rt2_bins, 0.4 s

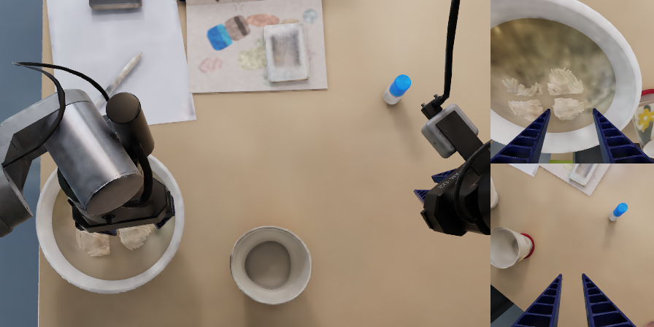R 350 -269 212, 25 32 -91, 57 -81 -13, 29. L 328 113 92, -17 -2 -99, 10 -99 0, 60. Camera 250 -37 1031, 17 -1 -99, -5 -100 0

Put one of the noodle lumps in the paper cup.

0 128 128 128 128 128 128 182 127 128 121 128 128 128 108
